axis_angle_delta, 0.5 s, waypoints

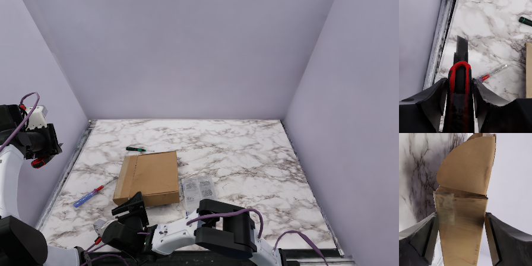R 214 160 100, 85 38 -35, 35 8 93, 60. L 330 448 269, 70 18 -69, 25 -97 0, 32. Camera -126 -44 816, 70 -3 -71, -2 -100 2

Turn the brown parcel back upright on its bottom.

right position: 2.0 1.9 -1.8; rotation: 0.19 -0.94 -0.28 7.9; gripper: 1.9
left position: 0.0 0.0 0.0; rotation: -0.77 0.55 -0.33 0.1; gripper: 0.0
